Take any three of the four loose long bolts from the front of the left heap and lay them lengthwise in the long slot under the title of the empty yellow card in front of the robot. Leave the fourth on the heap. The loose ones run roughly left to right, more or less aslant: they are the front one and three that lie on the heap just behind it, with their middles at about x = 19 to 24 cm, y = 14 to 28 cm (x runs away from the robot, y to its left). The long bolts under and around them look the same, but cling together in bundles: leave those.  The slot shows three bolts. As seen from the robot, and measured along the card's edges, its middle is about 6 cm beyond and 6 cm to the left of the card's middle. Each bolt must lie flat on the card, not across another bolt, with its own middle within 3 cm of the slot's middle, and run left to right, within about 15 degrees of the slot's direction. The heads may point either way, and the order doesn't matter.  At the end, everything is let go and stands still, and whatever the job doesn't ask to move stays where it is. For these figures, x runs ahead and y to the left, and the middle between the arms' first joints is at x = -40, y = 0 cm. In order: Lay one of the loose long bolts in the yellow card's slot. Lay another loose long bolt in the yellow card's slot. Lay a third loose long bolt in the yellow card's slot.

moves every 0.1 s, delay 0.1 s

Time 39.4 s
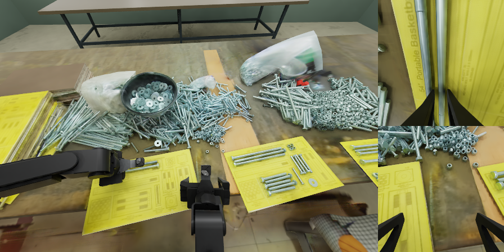C553 R510627290502564577600498499099e520621180 L434634298492598520520521404017e370556261

hold
L499492500
L499484500
L495471504500501500494
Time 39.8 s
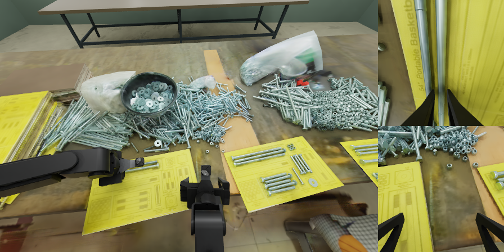C553 R510627290502564577600498499099e520621180 L433633298492598519520521404017e370555261

L492462508500502499494
L478471519500505499500
L466486525500508499500e483472499
L460497527499506500500e486477498
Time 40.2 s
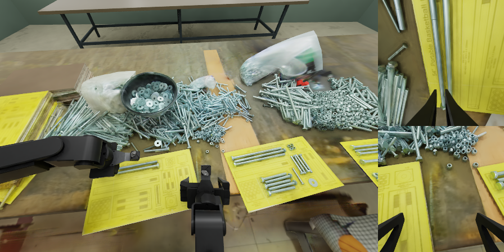C553 R510627290502564577600498499099e520621180 L433622301496598519511519402011e367547262

L454499529499506503500
L457500530498506502500
L456501531499505502500
L466500524
